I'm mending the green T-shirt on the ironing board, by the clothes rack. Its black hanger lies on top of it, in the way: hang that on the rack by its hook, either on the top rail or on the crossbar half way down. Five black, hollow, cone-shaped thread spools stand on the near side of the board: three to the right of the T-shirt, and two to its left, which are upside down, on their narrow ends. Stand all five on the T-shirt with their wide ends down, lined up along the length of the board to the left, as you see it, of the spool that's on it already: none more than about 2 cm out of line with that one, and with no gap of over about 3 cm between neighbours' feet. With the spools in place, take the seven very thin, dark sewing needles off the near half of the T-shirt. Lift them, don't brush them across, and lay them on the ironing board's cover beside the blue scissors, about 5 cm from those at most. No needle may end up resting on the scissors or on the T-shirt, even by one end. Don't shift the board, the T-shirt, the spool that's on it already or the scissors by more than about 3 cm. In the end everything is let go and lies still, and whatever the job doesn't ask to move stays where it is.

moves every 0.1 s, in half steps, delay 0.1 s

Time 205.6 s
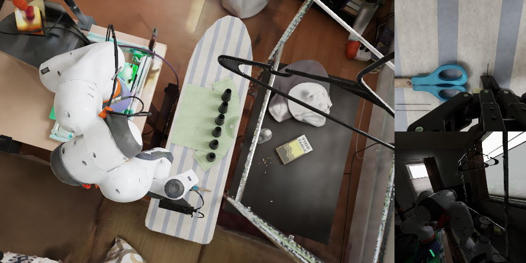C581 R484823234500600500403500524001e444659261

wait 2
R499498498500500500514
R500498500500500500507
R500500500500500500505
hold
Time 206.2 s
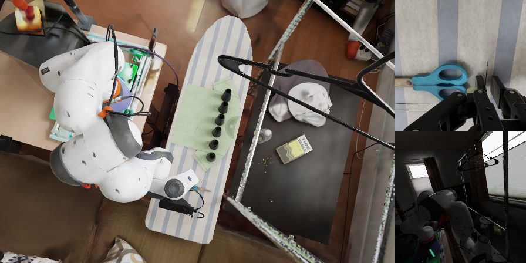C581 R484823234500600500403500524007e444659262

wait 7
R500476500
R498452501
R499434534500496500500
R495424565501490502500
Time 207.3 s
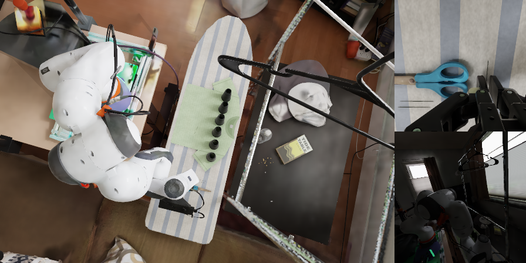C581 R485820235501600500403501524007e443656263

R493440592502488503500
R493456605501486502500
R497472606500488503500
R500482574498492501500
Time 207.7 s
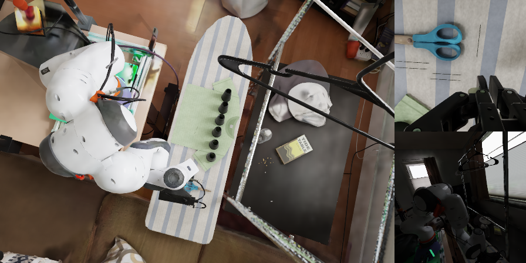C581 R484813249500600501402500518007e445648269

R502488570497492500500
R502490570498490497500
R500492578498490497500
R501494588499488498507
